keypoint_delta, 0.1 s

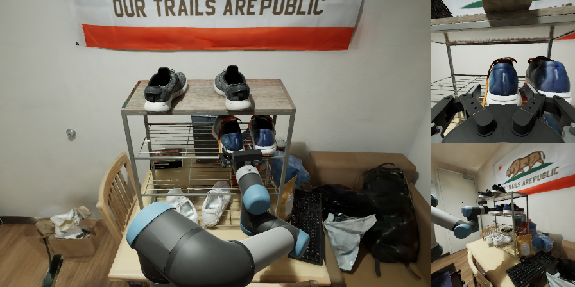R 76 598 901, -15 0 99, 99 1 15, 85. Camera 1090, 0 54 84, 100 0 0

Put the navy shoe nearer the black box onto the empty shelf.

R489501563499500500499500501
